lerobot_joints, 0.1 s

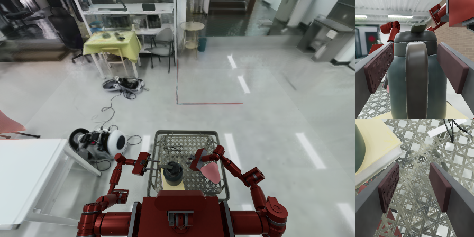R joints 149 -76 -137 -87 60 82 -10, 420 -72 107, 27 51 -81, 89 -45 1, 34. L joints -107 -84 94 -70 -113 103 92, 340 160 224, -24 -93 29, -97 24 -5, 50. Camera -41 3 1197, 64 1 -77, -1 -100 -1
{"right_j1.pos": 148.6, "right_j2.pos": -75.9, "right_j3.pos": -137.3, "right_j4.pos": -87.4, "right_j5.pos": 59.5, "right_j6.pos": 82.4, "right_j7.pos": -10.2, "right_grip.pos": 37, "left_j1.pos": -106.8, "left_j2.pos": -84.2, "left_j3.pos": 93.6, "left_j4.pos": -70.0, "left_j5.pos": -113.3, "left_j6.pos": 103.3, "left_j7.pos": 92.4, "left_grip.pos": 54}

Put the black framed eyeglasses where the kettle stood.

{"right_j1.pos": 151.6, "right_j2.pos": -82.0, "right_j3.pos": -138.4, "right_j4.pos": -77.9, "right_j5.pos": 55.3, "right_j6.pos": 79.2, "right_j7.pos": -23.2, "right_grip.pos": 36, "left_j1.pos": -109.6, "left_j2.pos": -80.9, "left_j3.pos": 91.9, "left_j4.pos": -64.3, "left_j5.pos": -115.1, "left_j6.pos": 107.7, "left_j7.pos": 94.5, "left_grip.pos": 52}
